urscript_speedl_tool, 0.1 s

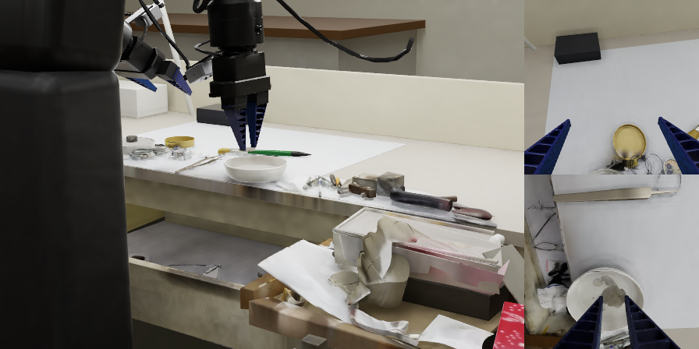R -28 283 1396, 1 100 0, 61 -1 80, 27. L -180 227 1657, 58 57 58, 72 -2 -70, 103. Camera 335, 0 23 97, 100 1 0

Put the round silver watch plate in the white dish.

speedl(in_tool([-0.059, -0.024, 0.011, 0.03, 0.05, -0.10]), a=5) # right
rq_move(214) # right
speedl(in_tool([0.000, 0.000, 0.000, 0.00, 0.00, 0.00]), a=5) # left
rq_move(0) # left
